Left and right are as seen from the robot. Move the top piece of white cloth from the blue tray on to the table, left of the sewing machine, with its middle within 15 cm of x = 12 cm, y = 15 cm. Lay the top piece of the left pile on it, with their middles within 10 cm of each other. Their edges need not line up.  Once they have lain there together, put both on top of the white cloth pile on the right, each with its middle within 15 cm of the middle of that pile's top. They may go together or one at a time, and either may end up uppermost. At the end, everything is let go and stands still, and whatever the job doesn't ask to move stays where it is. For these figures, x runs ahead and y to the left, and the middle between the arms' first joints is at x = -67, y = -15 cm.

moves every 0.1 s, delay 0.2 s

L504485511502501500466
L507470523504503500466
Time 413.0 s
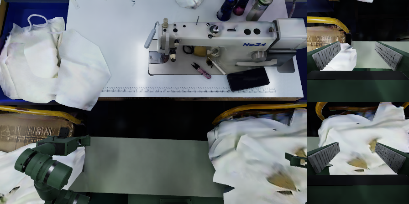C574 R638720254500596528600501498087e645706206 L420719274500596527600501497086e414700220

L505479516503502500475
L501494504501501500495
L500500500500500500507
hold
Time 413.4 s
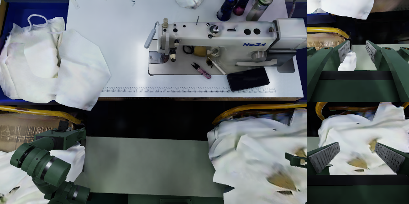C574 R638720254500596528600501498086e645706206 L422712279501595530600501494046e415697226

hold
hold
L502500505500501500500e500499502
L507499518501504500500e500496506
L513498533502508500500e501492511
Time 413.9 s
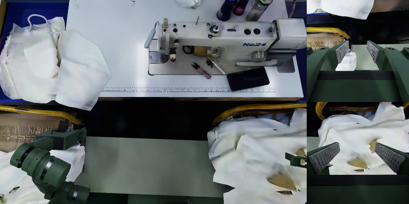C574 R638720254500596528600501498086e645706206 L422712280501595531600501494050e415697226

L519499546502510500500e501488515
L522499555502512499500e501484518
L523499559503513499500e501482519
L523500559504512499500e501481519
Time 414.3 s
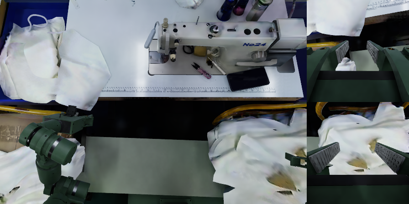C574 R638720254500596528600501498086e645706206 L429712296505594533598501481050e415693231

L522501556504512498500e501481518
L519501550503510498500e501481516
L514501542503508499500e500483514
L510501531503506499500e500487510
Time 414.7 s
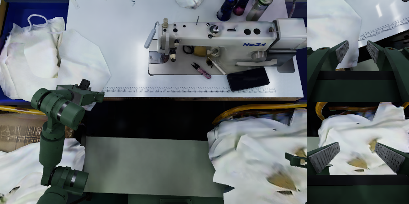C574 R638720254500596528600501498086e645706206 L440712324515592536593500462050e416684239

L505501518502503499500e500493505
L501500506e500497502
hold
hold
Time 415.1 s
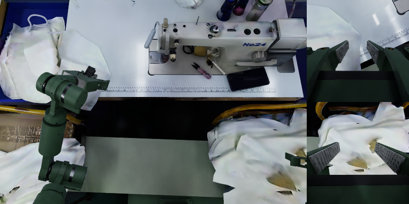C574 R638720254500596528600501498086e645706206 L443712332518590538590500457050e416680242

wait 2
L501501501
L501501501
L501501501
L501502501
L501502501500501500500
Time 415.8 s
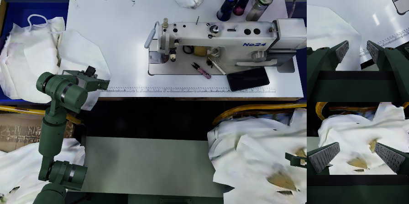C574 R638720254500596528600501498086e645706206 L443713333518590538590500457050e416680242

L501502501
L501502501
L501502501
L501502501
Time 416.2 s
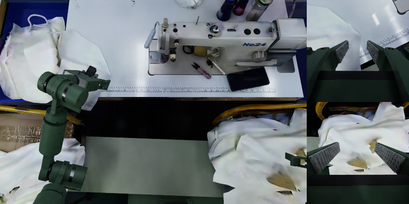C574 R638720254500596528600501498086e645706206 L444713333519590538590500456050e416680242

L501502501499501500500
L501502501
L500501502
L501502501
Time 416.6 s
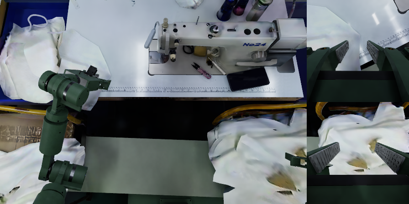C574 R638720254500596528600501498086e645706206 L444714334519591537589500455050e416680242

L501502501
L501502501
L501502501500501500500
L501502501
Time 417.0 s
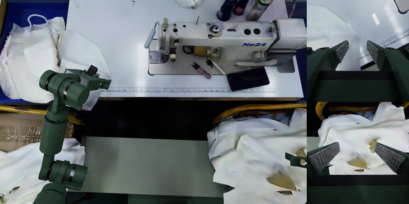C574 R638720254500596528600501498086e645706206 L444715334519591537589499455050e416680242

L501502501
L501502501
L501502501
L501502501500501500500
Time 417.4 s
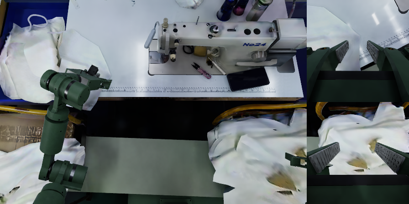C574 R638720254500596528600501498086e645706206 L445716335520591537589499455050e416680242

L500502501
L500502501
L501502501
L501502500
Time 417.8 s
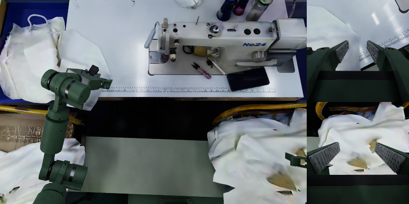C574 R638720254500596528600501498086e645706206 L445717335520591537589499454050e416680242

L500502500
L500502500
L500503500
L500503500
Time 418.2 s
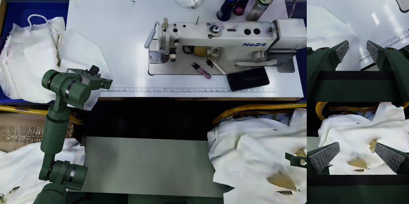C574 R638720254500596528600501498086e645706206 L445717335520591537589499454050e416680242

L500503500
L501503501
hold
L500501500
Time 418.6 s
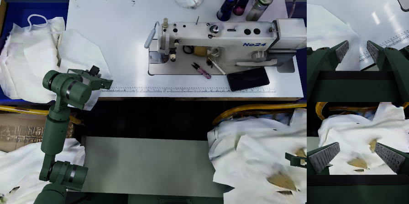C574 R638720254500596528600501498086e645706206 L445718335520591537589499454050e416681242

L500502500
L500503500
L500503500
L500502500
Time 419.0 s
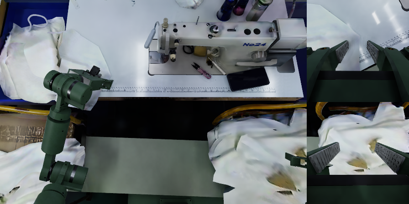C574 R638720254500596528600501498086e645706206 L446719336520591537589499454050e416681242

L500502499
L500502499
L500502500
L500503500
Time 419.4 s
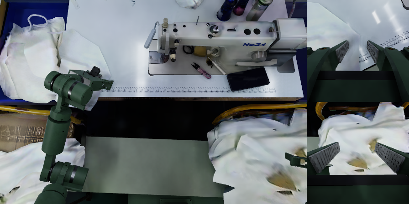C574 R638720254500596528600501498086e645706206 L446720335520591537589499454050e416681241

L500503500
L500500500
L500500500
hold
